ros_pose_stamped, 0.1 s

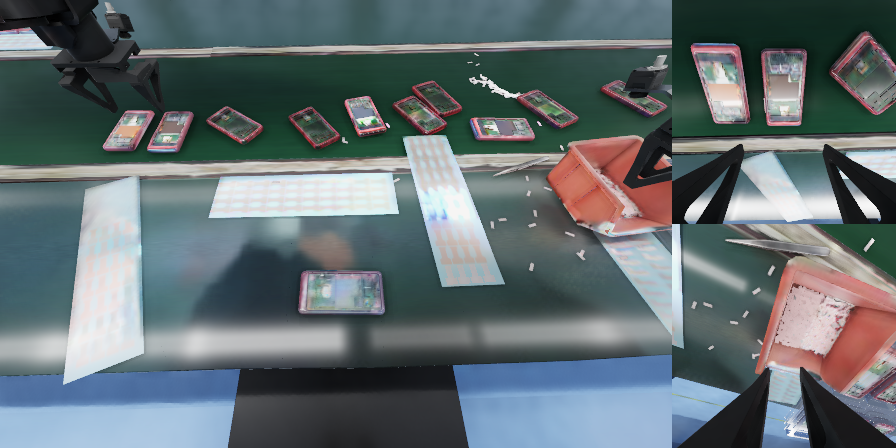R 456 -403 107, -2 1 -100, 45 -89 -2, 32. L 635 390 93, 0 0 -100, 0 -100 0, 85. Base. Camera 220 27 385, 50 0 -87, 0 -100 0
right_pose: {position: {x: 0.4556, y: -0.4027, z: 0.1071}, orientation: {x: -0.973, y: -0.231, z: 0.008, w: 0.006}}
right_gripper: {position: 0.0320}
left_pose: {position: {x: 0.6354, y: 0.3904, z: 0.0935}, orientation: {x: 1.000, y: 0.000, z: 0.001, w: 0.002}}
left_gripper: {position: 0.0853}
base: {forward: 0.0000, left: 0.0000, turn_left: 0.000}

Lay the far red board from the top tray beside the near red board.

right_pose: {position: {x: 0.4584, y: -0.4313, z: 0.1067}, orientation: {x: -0.980, y: -0.199, z: 0.006, w: 0.007}}
right_gripper: {position: 0.0319}
left_pose: {position: {x: 0.6355, y: 0.3903, z: 0.0934}, orientation: {x: 1.000, y: 0.000, z: 0.001, w: 0.002}}
left_gripper: {position: 0.0861}
base: {forward: 0.0000, left: 0.0000, turn_left: -0.001}
